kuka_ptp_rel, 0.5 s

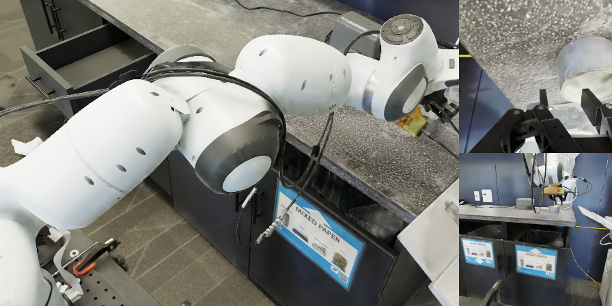R joints -23 57 14 -63 -23 156 13, 890 -215 77, 59 -15 -80, 26 97 1, 42. Camera -28 -452 752, 51 50 -70, 70 -72 0

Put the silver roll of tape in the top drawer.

PTP_REL {A1 0.55, A2 4.53, A3 -0.10, A4 4.43, A5 0.03, A6 0.14, A7 -0.57}
